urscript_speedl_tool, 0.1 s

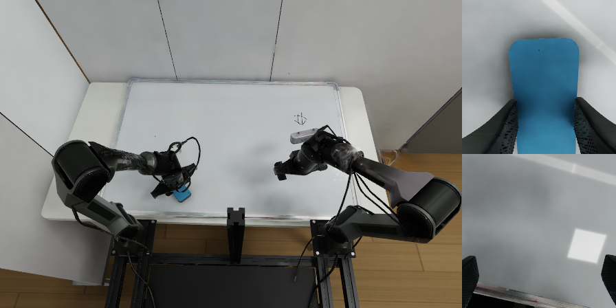R 194 813 375, -3 99 16, 97 -1 24, 99. L -197 907 365, -9 99 12, 78 -1 62, 42. Camera 938, -1 88 47, 100 1 0

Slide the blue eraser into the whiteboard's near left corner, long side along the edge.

speedl(in_tool([0.000, 0.000, 0.000, 0.00, 0.00, 0.00]), a=5) # right
rq_move(0) # right
speedl(in_tool([0.101, -0.094, 0.017, 0.09, -0.01, -0.70]), a=5) # left
rq_move(255) # left
